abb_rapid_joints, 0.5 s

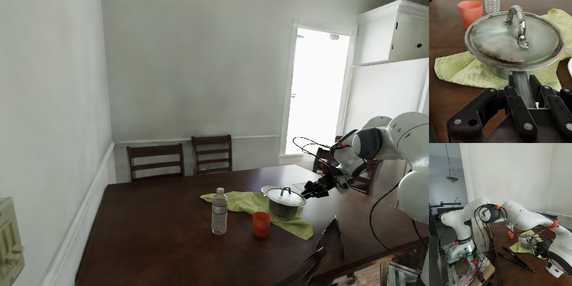R joints -65 68 -7 -60 56 81 40, 416 -494 88, 53 73 -43, 82 -58 1, 23. Camera 167 573 556, 61 -77 -21, -78 -63 3
MoveAbsJ [-64.8,67.8,-7.1,-60.3,55.8,80.7,39.5], vmax, fine, tool0;
g_MoveTo 23.1;

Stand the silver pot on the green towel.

MoveAbsJ [-65.4,69.2,-5.7,-58.7,57.5,81.3,40.9], vmax, fine, tool0;
g_MoveTo 49.6;
